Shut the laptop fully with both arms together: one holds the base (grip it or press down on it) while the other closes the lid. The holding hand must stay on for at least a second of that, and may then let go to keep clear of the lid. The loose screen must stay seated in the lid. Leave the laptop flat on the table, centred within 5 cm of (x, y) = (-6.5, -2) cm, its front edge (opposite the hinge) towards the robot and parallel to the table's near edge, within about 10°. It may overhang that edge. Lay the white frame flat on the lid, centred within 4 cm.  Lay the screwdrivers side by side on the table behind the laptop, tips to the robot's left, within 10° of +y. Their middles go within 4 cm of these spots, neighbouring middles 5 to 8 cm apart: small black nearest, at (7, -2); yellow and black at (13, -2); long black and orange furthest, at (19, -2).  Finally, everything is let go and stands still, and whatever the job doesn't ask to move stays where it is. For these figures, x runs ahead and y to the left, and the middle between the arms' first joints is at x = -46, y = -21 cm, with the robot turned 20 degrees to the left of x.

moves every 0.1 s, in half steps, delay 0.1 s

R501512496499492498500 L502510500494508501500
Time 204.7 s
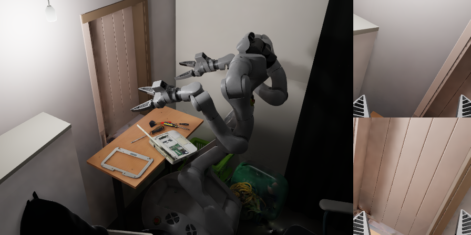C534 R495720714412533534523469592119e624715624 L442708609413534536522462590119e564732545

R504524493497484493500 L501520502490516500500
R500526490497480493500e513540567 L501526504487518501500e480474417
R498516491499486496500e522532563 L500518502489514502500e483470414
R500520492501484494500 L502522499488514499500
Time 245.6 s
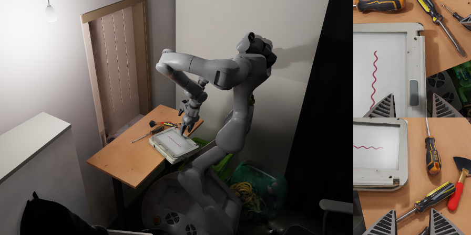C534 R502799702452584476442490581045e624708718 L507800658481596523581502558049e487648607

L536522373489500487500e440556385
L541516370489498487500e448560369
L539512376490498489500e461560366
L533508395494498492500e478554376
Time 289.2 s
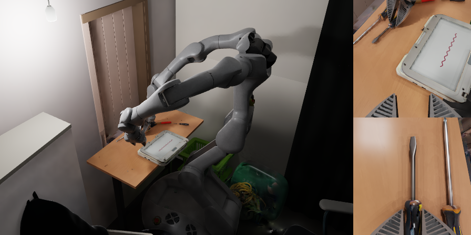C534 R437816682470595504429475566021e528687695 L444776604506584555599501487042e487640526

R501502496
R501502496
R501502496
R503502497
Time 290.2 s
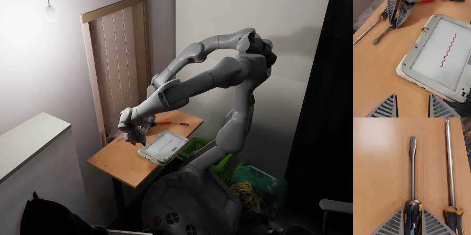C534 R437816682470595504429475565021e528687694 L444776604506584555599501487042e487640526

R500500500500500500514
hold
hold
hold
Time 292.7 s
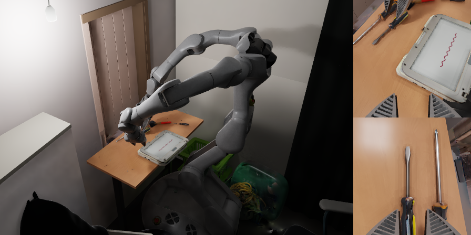C534 R437805682470595503428475565033e527677701 L444776604506584555599501487042e487640526

R532510538493514503500e518486545
R552514557489522502500e532478567
R570512572487530501500e545472580
R587510578485540503500e557468589
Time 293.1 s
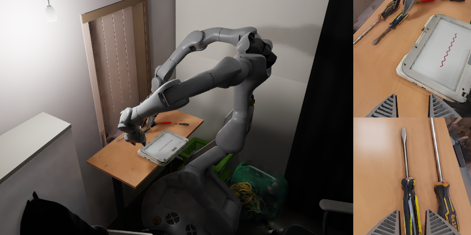C534 R445808689470595502437479575033e532674710 L444776604506584555599501487042e487640526

R607506580485548503500e572464595
R624500576484554500500e583464591
R639496565484560496500e594466583
R644492550485564494500e598472572
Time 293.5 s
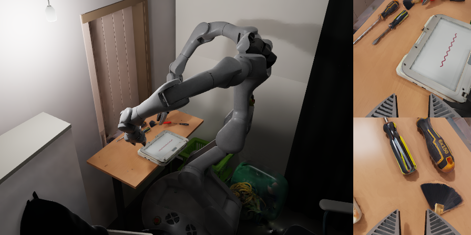C534 R469810704471596502466488593033e546667727 L444776604506584555599501487042e487640526

R645490530485562492500e597476560
R637486513488556491500e592482546
R617484501490546489500e579488533
R592488495492536490500e561492522
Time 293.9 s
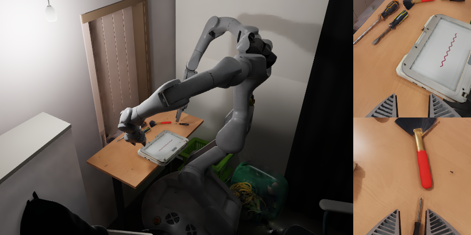C534 R498808709479598504506497600033e563663738 L444776604506584555599501487042e487640526

R557492495495522495500e538496513
R521496499498510500500e517498506
hold
hold
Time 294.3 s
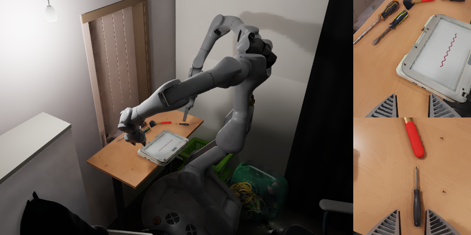C534 R507807708483599504519500598033e570662741 L444776604506584555599501487042e487640526

hold
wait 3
R501510502
R501522506
R503530507500498500500
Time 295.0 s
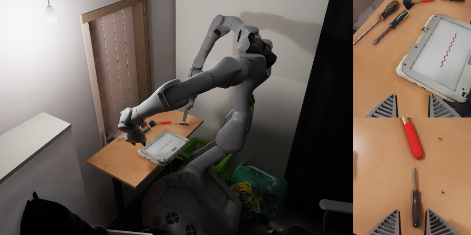C534 R507808709483598504520499598033e570662741 L444776604506584555599501487042e487640526

R503532505
R501520502
R502518500
R498520500
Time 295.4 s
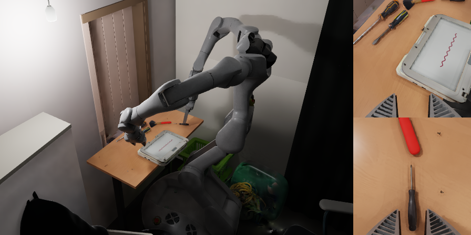C534 R508812710483598504520499598033e569665740 L444776604506584555599501487042e487640526

R498520500
R497512497
R497510497
R497510497
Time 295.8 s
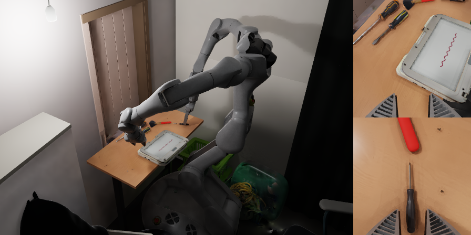C534 R508815710483599504520499598033e569666740 L444776604506584555599501487042e487640526

R497512497
R495512497
R495512497
R497510497
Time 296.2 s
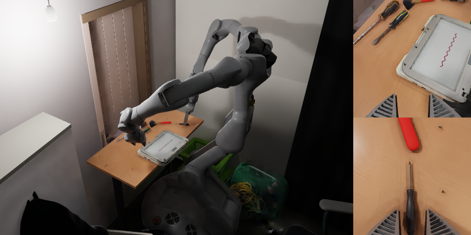C534 R508817710483599504520499598033e568668739 L444776604506584555599501487042e487640526

R497506497
R497502497
R495500497
R495500497
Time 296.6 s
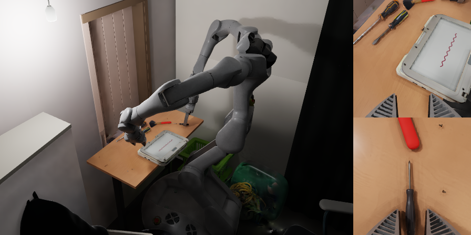C534 R508818710483599504519499598033e568668739 L444776604506584555599501487042e487640526

hold
hold
hold
R500500500500498500466
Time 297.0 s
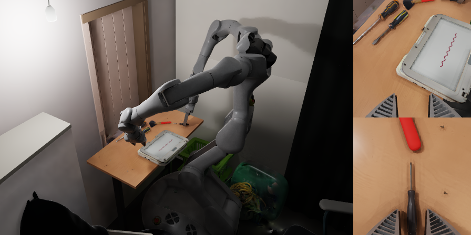C534 R508818710483598504519499598033e568668739 L444776604506584555599501487042e487640526

R500500500500498500466
R502500500500500500484
R502500500500500498488
R502500500500500498488
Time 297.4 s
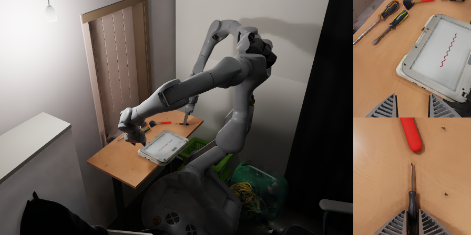C534 R508818710483598504518500598012e568668739 L444776604506584555599501487042e487640526

R502500500500500500488
R502490500
R502478500
R498470501
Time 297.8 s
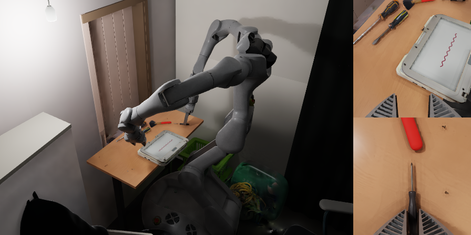C534 R508817710483598503518500598012e568668739 L444776604506584555599501487042e487640526

R500470502
R500470502
R501470502
R500470502
